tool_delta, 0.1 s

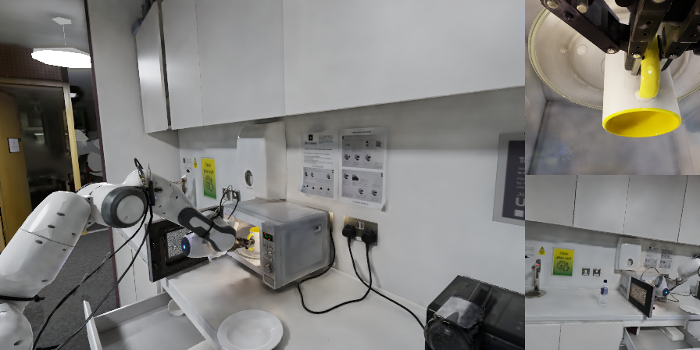R -67 465 1196, 66 24 71, -73 0 68, 14. Camera 568, 0 14 99, 100 3 0

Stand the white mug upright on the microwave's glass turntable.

R500500500500500500490
